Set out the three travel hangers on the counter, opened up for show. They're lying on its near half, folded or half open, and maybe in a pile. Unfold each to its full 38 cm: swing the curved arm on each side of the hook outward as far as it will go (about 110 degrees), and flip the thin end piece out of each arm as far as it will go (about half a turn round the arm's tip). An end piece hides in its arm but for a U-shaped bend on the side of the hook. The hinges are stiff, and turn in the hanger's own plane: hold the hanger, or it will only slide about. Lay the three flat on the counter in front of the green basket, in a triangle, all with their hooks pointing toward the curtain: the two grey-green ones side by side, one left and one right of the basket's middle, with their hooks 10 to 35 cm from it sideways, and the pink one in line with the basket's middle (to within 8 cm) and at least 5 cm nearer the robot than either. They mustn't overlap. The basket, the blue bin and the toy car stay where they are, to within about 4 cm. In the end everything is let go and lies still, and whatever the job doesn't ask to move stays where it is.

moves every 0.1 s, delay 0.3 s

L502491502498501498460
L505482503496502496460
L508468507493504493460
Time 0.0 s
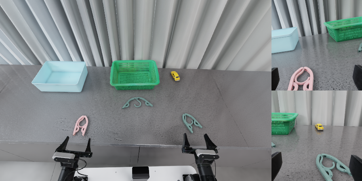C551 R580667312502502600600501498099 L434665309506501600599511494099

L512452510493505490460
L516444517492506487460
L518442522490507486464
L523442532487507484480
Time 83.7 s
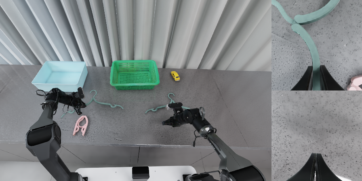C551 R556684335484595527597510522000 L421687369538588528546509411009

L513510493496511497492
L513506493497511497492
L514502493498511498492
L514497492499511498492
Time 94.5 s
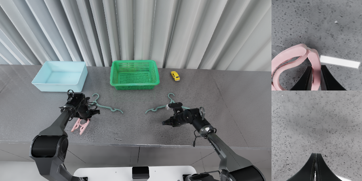C551 R556683335484595527597510522000 L432691346499600500599501515011

L542504486500551501490
L544504485500554501490
L547504485500557501490
L548504484500558501490
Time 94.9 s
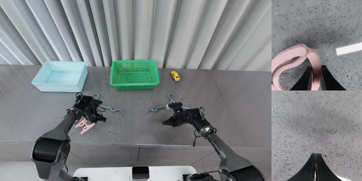C551 R556683335484595527597510522000 L444691341498600499595501468011

L549503484500559501490
L549502483499560501490
L549502484499560501490
L550502485500559501490
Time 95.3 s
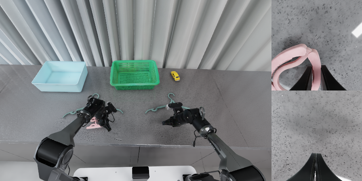C551 R556683335484595527597510522000 L459691336498600500558501419011

L549504484499558501490
L547505483499557501490
R500499500 L545505484500554501490
R500498500 L543505484500552501490
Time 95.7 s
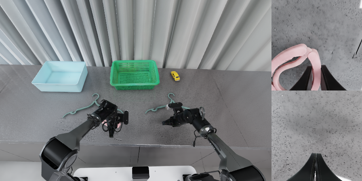C551 R556683335484595527597510522000 L474690331499600503496503400011

R490496501497504502500 L540505485500548501490
R481495502494507505500 L537505486500545501490
R461497503487515509500 L532506488500539501490
R446502503481521513500 L529507488500535501490
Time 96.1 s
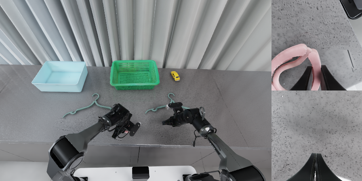C551 R556683335484595527597510522000 L488690327500600504441503419011

R431507504475528516500 L524510490499529501490
R423510504472531517500 L521513491498524502490
R424513503472530515500 L514515494497515502490
R427513501472529513500 L508515495497508502490
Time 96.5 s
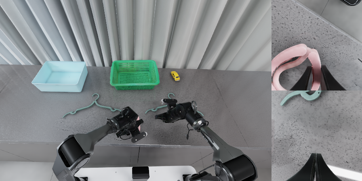C551 R543681339479596520598520505000 L497691323501600505413503451011

R443514498477522509500 L504513496497504502490
R458513496481517507500 L504511497498502501490
R478507493488509504500 L504508497
R490499492493504503500 L504505497
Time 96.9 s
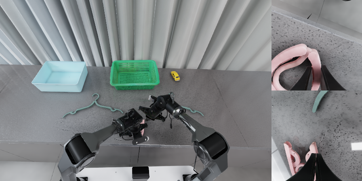C551 R518687343469595503589531466000 L500695322499600503406500465011

R497494491496500502500 L504505497
R498492491497499502500 L504505497
R499492491497499502500 L504505497
R499493491497499501500 L504505497
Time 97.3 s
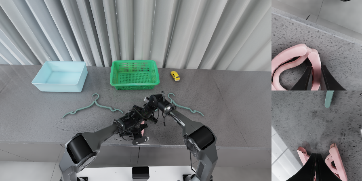C551 R511691344466594497583529452000 L500696322498600502406499465011

R499493492 L503504497
R500494495 L502504498
R500495497 L501504498
R499496498 L501504498
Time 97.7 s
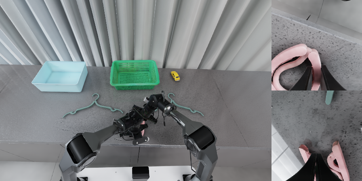C551 R510691343465594496583529452000 L501696322499600502406500466011

R500498499 L501503498
L500503498
L500503498
L500503498
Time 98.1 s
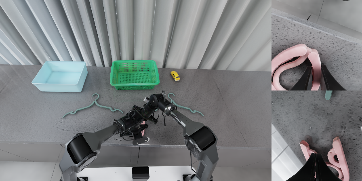C551 R510690342465593495583529452000 L501696322499600503406500466011

L500503498
R501501501 L500503498
R502502503 L500503498
R503505505 L500503498
R504508506 L500503498
R504512506 L500500498
R503517505 L500496498499500499490
R502521504 L500497498499498499490
R502522505 L500498498499495499490
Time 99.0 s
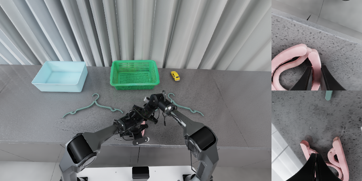C551 R510689342464593495583529453000 L501696322499600503406500466011

R511519501498507500500 L500498498500491499490
R521515498496513500500 L499497499500488499490
R530510494494521499500 L498497500500482499490
R535504491493527499500 L496497502499476499490
